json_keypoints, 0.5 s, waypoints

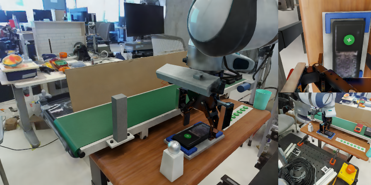R 484 59 32, -1 -2 -100, 100 0 -1, 76. Camera 251 422 295, 75 -55 -37, -59 -81 2
{"arm": {"points": [484.7, 61.6, 152.0, 435.7, 58.7, 32.5, 531.8, 58.7, 31.7]}}

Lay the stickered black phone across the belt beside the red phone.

{"arm": {"points": [489.2, 61.7, 142.3, 441.6, 60.7, 22.2, 537.3, 62.5, 22.4]}}
